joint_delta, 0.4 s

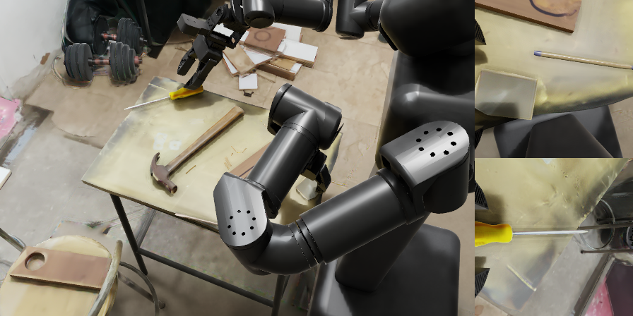R joints -42 -29 30 -92 -22 70 26, 607 -170 56, 50 38 -78, 61 -79 0, 56. L joints -74 39 -85 -147 68 89 -7, 202 61 53, -6 -18 -98, -96 28 0, 75. Camera 178 687 1023, 17 -54 -82, -95 -30 0

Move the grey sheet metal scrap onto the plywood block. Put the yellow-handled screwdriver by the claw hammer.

R500499501500499500499499 L407450390504484432483499
